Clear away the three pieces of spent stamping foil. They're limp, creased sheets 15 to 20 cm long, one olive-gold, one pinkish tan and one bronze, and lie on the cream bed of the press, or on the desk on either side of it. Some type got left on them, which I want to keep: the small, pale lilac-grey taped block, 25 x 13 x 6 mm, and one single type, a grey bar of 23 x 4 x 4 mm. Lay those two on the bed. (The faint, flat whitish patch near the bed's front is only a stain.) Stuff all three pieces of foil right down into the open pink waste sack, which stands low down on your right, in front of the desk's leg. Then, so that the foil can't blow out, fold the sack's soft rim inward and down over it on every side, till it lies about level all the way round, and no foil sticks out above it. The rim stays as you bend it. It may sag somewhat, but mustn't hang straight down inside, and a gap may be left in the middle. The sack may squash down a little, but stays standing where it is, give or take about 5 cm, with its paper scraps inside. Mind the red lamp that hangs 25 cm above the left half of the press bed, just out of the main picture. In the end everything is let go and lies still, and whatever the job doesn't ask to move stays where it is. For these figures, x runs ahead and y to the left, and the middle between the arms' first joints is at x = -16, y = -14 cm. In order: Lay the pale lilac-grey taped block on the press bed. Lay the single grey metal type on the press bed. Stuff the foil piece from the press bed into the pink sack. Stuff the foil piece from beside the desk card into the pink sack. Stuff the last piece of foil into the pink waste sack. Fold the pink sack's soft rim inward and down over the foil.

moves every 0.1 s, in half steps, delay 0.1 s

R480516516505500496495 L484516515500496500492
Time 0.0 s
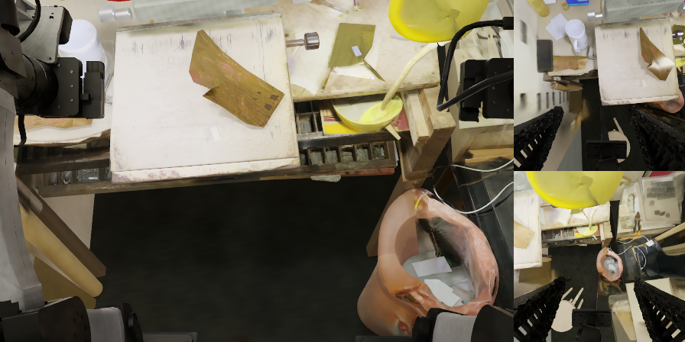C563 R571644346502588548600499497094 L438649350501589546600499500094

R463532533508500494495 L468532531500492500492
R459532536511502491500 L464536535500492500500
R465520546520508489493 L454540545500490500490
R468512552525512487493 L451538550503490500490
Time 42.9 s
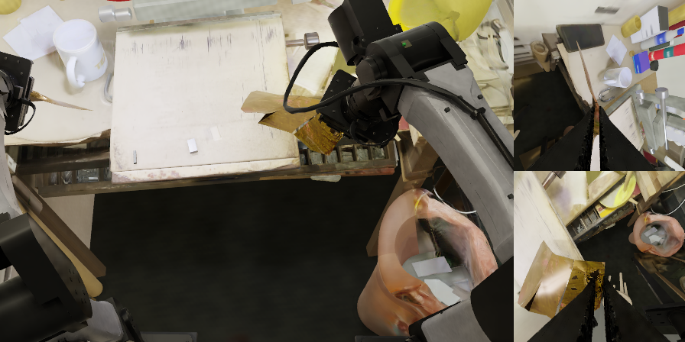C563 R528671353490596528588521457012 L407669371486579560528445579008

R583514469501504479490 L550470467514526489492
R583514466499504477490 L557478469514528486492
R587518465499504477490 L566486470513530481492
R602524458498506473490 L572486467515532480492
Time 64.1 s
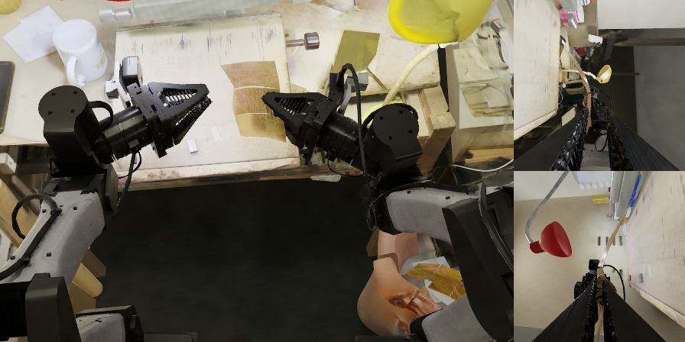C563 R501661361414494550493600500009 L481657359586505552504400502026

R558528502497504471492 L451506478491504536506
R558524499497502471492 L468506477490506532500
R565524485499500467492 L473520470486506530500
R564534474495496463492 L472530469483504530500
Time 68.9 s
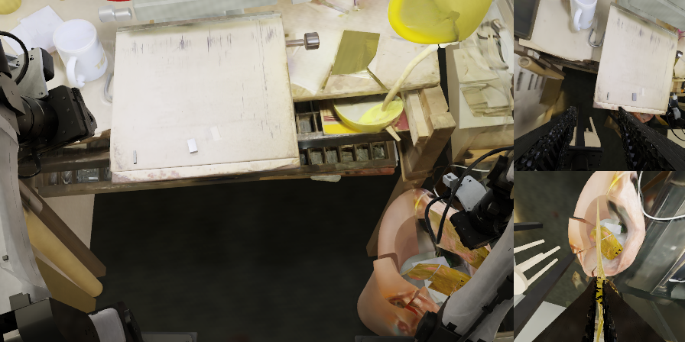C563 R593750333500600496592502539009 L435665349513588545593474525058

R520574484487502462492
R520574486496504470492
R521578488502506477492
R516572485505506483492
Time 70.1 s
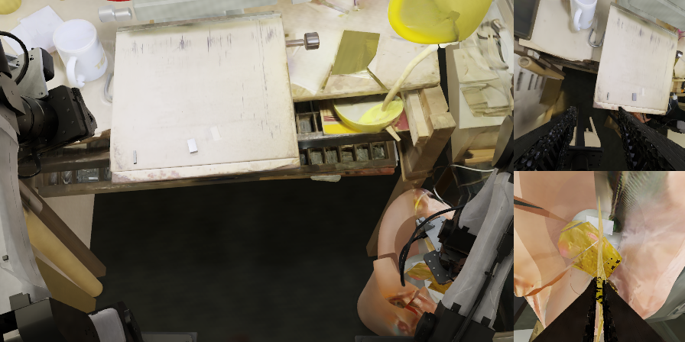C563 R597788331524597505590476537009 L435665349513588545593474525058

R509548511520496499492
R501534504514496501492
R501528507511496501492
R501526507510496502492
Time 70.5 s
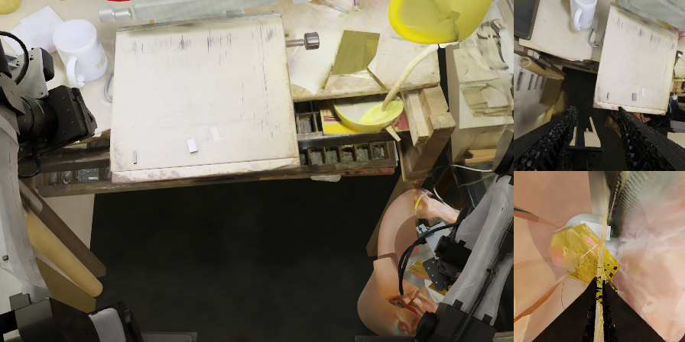C563 R599795332526595514589470535009 L435665349513588545593474525058

R498530501507496502492
R498530494504498505492
R495528494504498505492
R495526494504498505492
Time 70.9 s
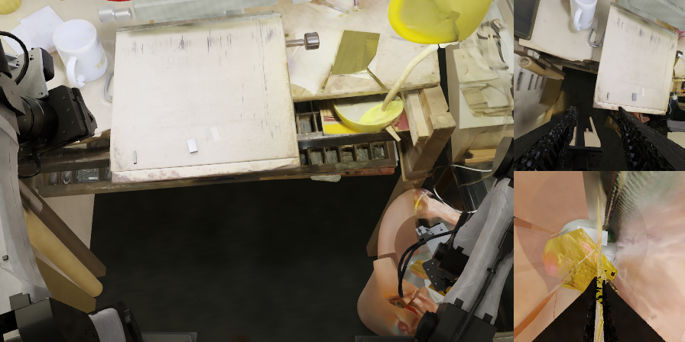C563 R600798334527594520588467534009 L435665349513588545593474525058

R494526492504496505492
R492522491501496504492
R494518492499498506518
R494512492498498504518
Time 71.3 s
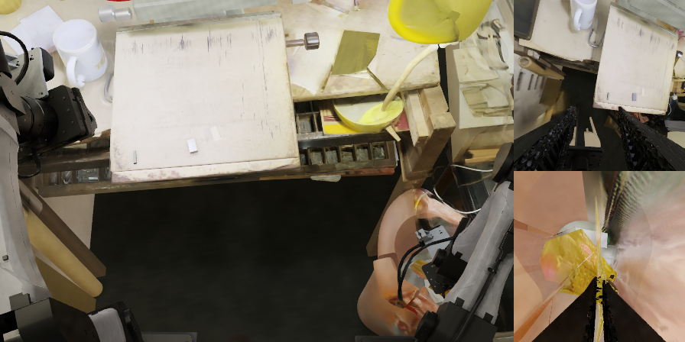C563 R600800334527593524588466534010 L435665349513588545593474525058

R492512491497498505514
R491512486495498507500
R489514483495500507500
R490512485494500505500
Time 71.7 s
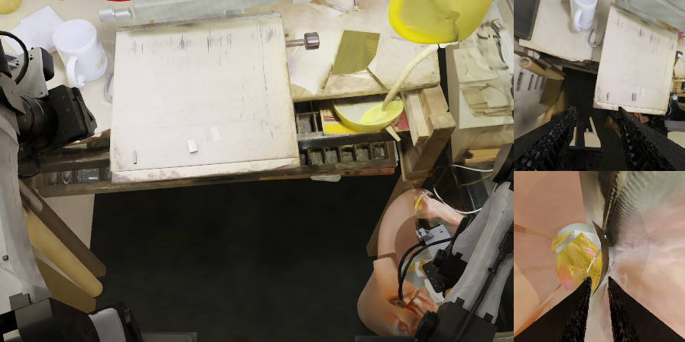C563 R601800335527593525587465534025 L435665349513588545593474525058

R490510488494500505500
R492506491495500504500
R494504492
R492504491
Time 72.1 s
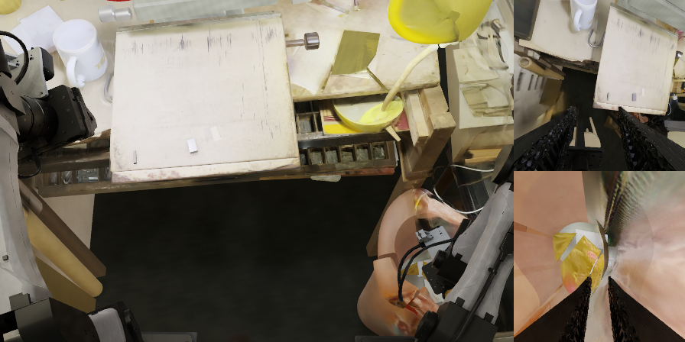C563 R600801335527593525588466534025 L435665349513588545593474525058

R494502492
R496502495
hold
hold
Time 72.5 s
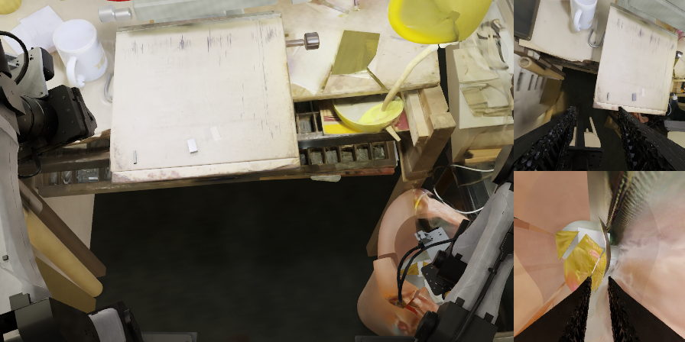C563 R600802334526594524588467535025 L435665349513588545593474525058

hold
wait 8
R494464499499504506500
R490428500499510511500
R488382504502516519500
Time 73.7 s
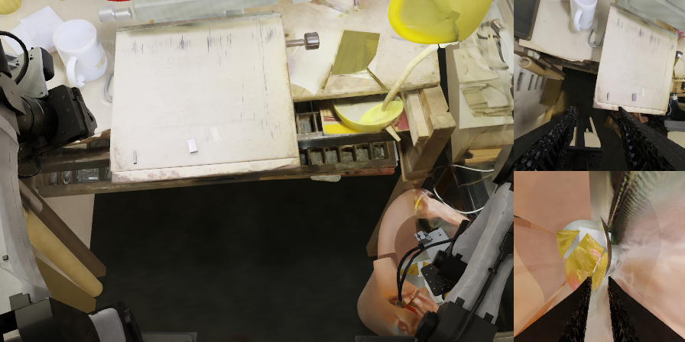C563 R599801332524594522589469535025 L435665349513588545593474525058

R493352514506522521500
R493346511513526525507
R488354494512528531507
R478362474509528536508
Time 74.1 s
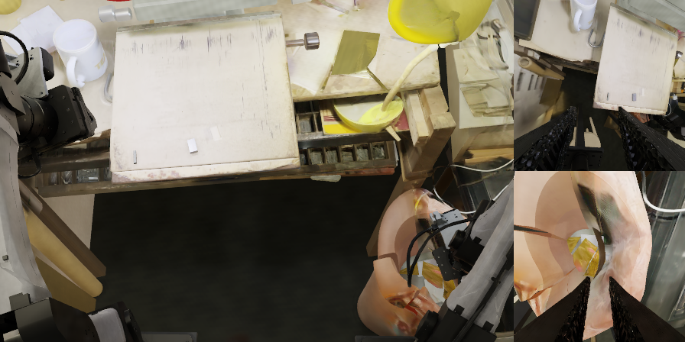C563 R599778335519595525593475526030 L435665349513588545593474525058

R472364469507528541505
R470376473509524539506
R469390474508522538500
R466436474501514530500
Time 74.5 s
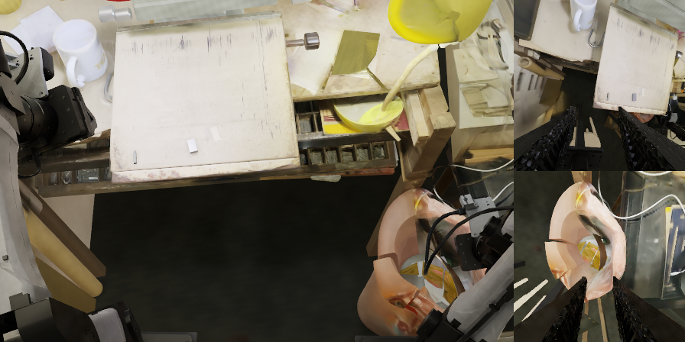C563 R599755334510595530598486512039 L435665349513588545593474525058

R463472474496508524500
R465496477495504519500
R477496485497504513500
R485494491501504507500
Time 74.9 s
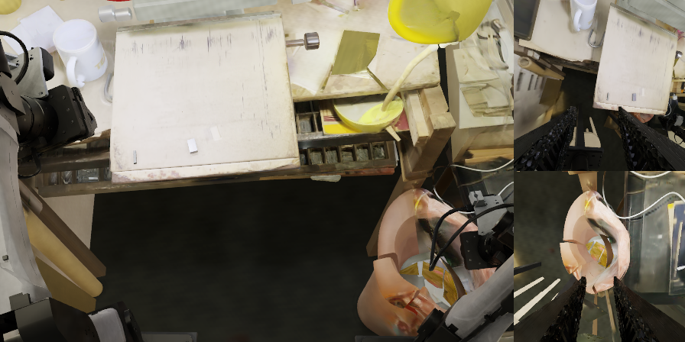C563 R596750331502596529599496509039 L435665349513588545593474525058

R493492498
R500490503
R505490506
R505494506
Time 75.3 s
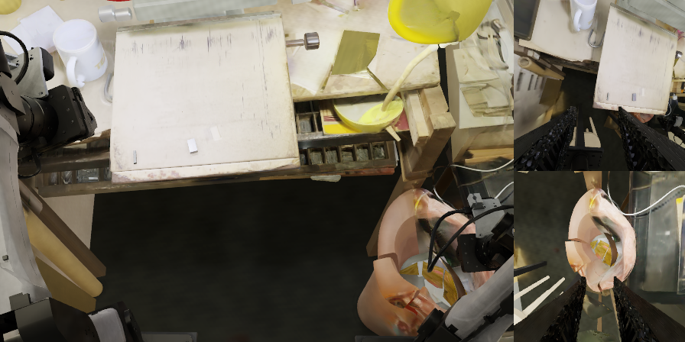C563 R594750330499596529600499508039 L435665349513588545593474525058

R503500500
R503502500
R503500500
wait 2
R484488521504502499500
R464474542510504500500
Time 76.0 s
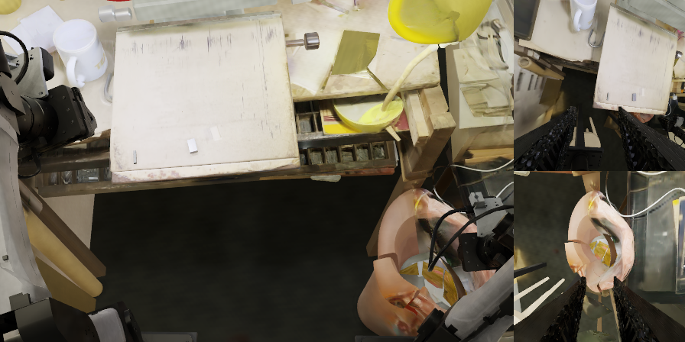C563 R594749330499596530600498507039 L435665349513588545593474525058

R460470549512504498500
R456464557515506496500
R458464560516510497500
R456458567517512496500
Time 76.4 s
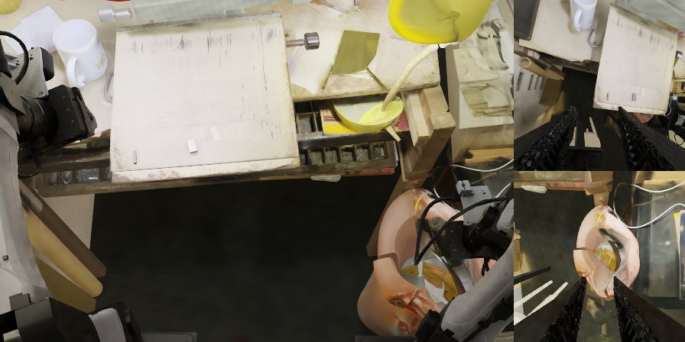C563 R586745336498594533600500507039 L435665349513588545593474525058

R477466557515514493500
R480466558516516492500
R478464562516516492500
R467456573521514491500
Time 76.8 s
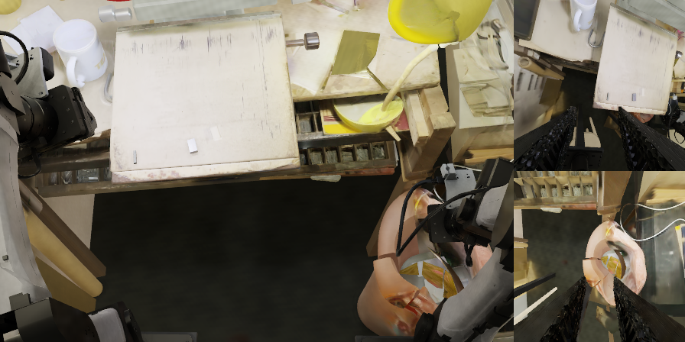C563 R579740343498592538600501504039 L435665349513588545593474525058

R481462565518512490500
R484458572521516488500
R485452582524516488500
R473440600528514487500
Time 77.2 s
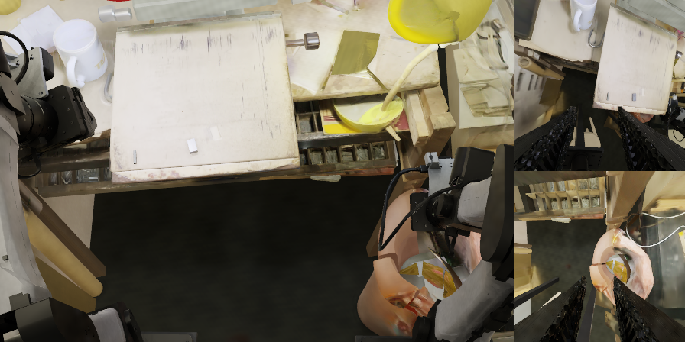C563 R571738348499591541600501502039 L435665349513588545593474525058

R488442593530514489500
R486442594530516489500
R481442593528518490500
R467436605531516490500
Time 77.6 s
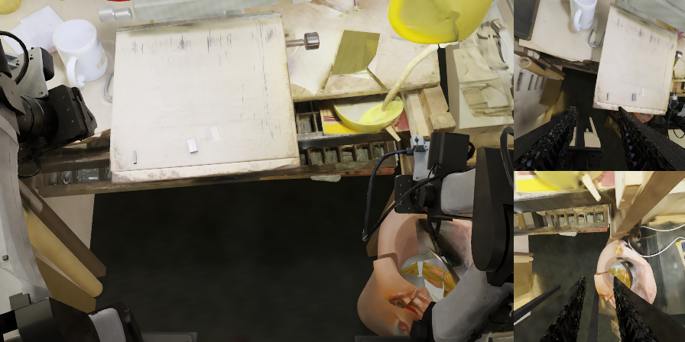C563 R565733356501589546600499499039 L435665349513588545593474525058

R480444589528514490500
R481450585526516491496
R478452587525516490500
R466446600528516490500
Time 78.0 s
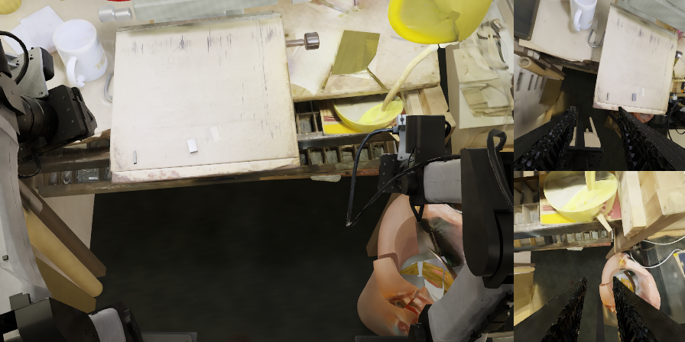C563 R559727366504584553600498495037 L435665349513588545593474525058

R476458584522514492500
R478464577521516494500
R478466580521516494500
R464462592524516491500
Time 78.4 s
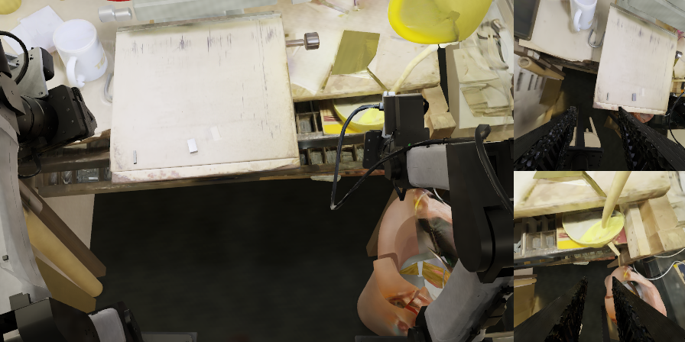C563 R553722376506580560600498492036 L435665349513588545593474525058

R474468576519514492500
R475468577519514492500
R476468581519516492500
R465466593522516492500
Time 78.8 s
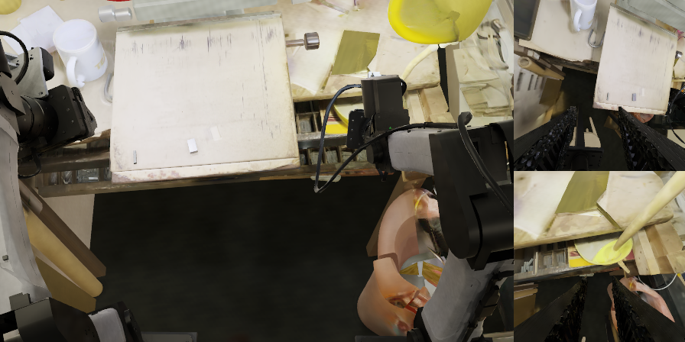C563 R547717386509575565599498489036 L435665349513588545593474525058

R473474571519514492500
R476476569518514493500
R476478571518516493500
R470474581519514492500
